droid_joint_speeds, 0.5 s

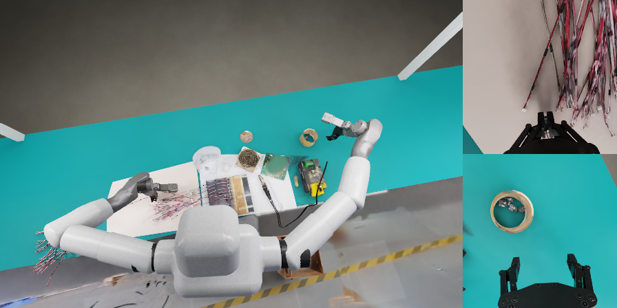R joints 83 53 -102 -25 29 -7 60, 566 -578 165, 43 10 -89, 81 -47 34, 71. L joints -98 75 136 -115 -16 44 -44, 276 367 25, 0 9 -100, -99 -14 -1, 5. Camera 55 -49 1254, 34 0 -94, -3 -100 -1

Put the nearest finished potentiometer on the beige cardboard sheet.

[0.00, 0.00, 0.00, 0.00, 0.00, 0.00, 0.00, 0.01, 0.25, 0.03, -0.25, 0.03, 0.09, 0.00, -0.06, 0.73]
